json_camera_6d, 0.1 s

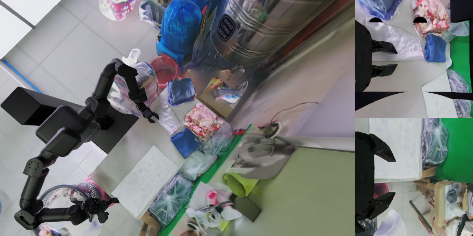R -506 724 1219, 32 49 81, -67 73 -17, 107. L -198 18 1392, 45 46 77, -77 64 7, 39. Camera 1438, 1 -11 -99
{"right": {"position": [-0.506, 0.724, 1.219], "rotation": [0.670, 0.488, -0.560, -0.668, 0.726, -0.167], "gripper": 0.107}, "left": {"position": [-0.198, 0.018, 1.392], "rotation": [0.459, 0.619, -0.637, -0.769, 0.636, 0.065], "gripper": 0.039}}

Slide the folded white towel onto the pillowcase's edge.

{"right": {"position": [-0.506, 0.724, 1.219], "rotation": [0.671, 0.488, -0.559, -0.667, 0.727, -0.165], "gripper": 0.107}, "left": {"position": [-0.201, 0.020, 1.412], "rotation": [0.462, 0.618, -0.636, -0.765, 0.640, 0.066], "gripper": 0.040}}
